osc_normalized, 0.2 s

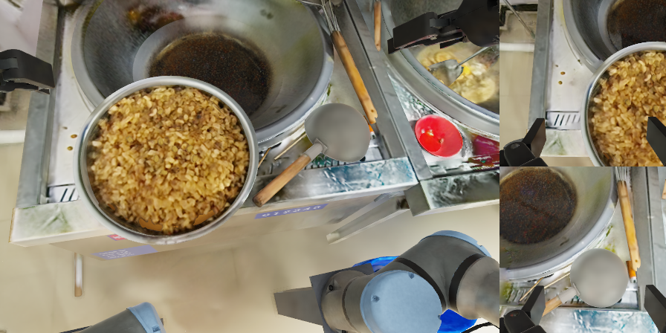R 378 -360 425, 49 1 -87, 1 -100 0, 88. L 371 226 422, 46 1 -89, -2 -100 -2, 87. Camera 79 5 755, 38 -17 -91, -20 -97 10

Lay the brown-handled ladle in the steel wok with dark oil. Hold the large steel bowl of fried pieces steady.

[0.000, 0.000, 0.000, 0.000, 0.000, 0.000, -1.00, -0.007, 0.023, -0.213, -0.075, 0.114, 0.044, -0.99]
